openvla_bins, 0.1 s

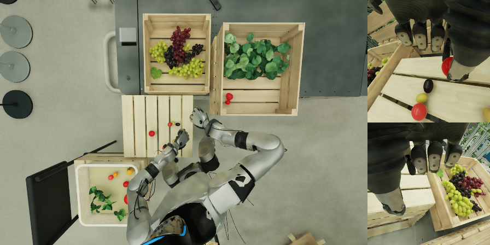R 79 -27 713, 14 -2 99, -89 -43 12, 58, tips -15 57 143, -14 135 146, -20 81 88, -31 82 80, -48 89 77. L -22 75 824, -16 -16 97, 84 -55 5, 24, tips 7 74 140, 5 113 141, 11 84 89, 24 88 82, 39 94 78. Camera 987, 0 10 -99

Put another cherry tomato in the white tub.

128 128 128 128 128 128 185 128 128 128 128 128 128 128 128 128 128 128 128 128 128 128 127 129 127 128 128 127 0 128 128 128 128 128 128 128 128 128 128 128 128 128 128 128
